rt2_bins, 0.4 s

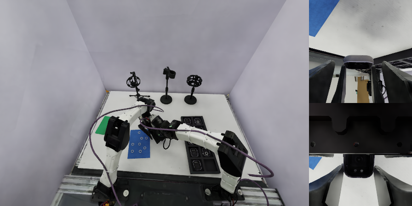R 286 38 91, 41 34 -85, 64 -77 0, 43. L 311 58 83, -27 -21 -94, 63 -77 -1, 70. Camera -77 43 832, 66 2 -75, 0 -100 -3

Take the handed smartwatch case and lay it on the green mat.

0 128 129 129 129 127 127 255 128 128 128 128 127 128 171
